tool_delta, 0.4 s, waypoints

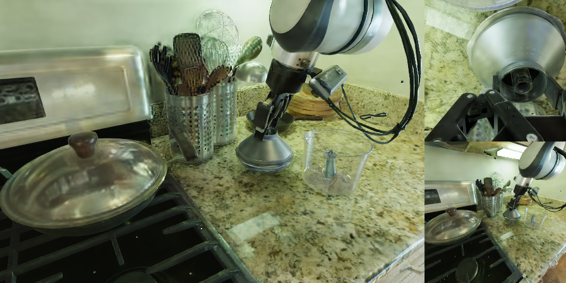R 120 261 563, -20 97 16, -59 1 -81, 55. Camera 366, -1 45 89, 100 1 0

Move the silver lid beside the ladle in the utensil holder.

R496499519500498501460
